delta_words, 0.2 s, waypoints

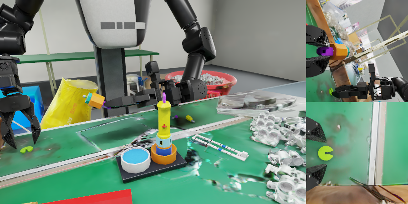R -436 342 540, 18 94 -29, -87 1 -49, 48. L -146 205 538, -85 -5 -52, -49 44 76, 18. Camera 366, -1 34 94, 100 2 0

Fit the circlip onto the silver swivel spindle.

R down 4 near 1 tipaway 0 open 1 L right 0 close 16
